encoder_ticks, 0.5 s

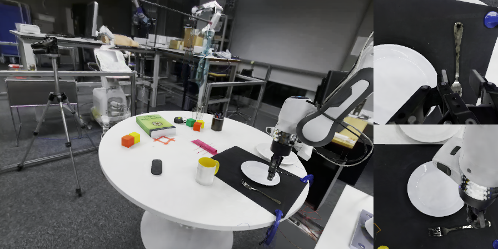R joints 13 5 1 -155 6 160 -4, 391 95 94, -2 2 -100, -20 98 3, 35. Camera 173 857 558, 65 -65 -38, -66 -74 13
2196,2109,2060,284,2118,3865,2000,35

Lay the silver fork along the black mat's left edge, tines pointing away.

2218,2175,2054,318,2080,3903,2049,34
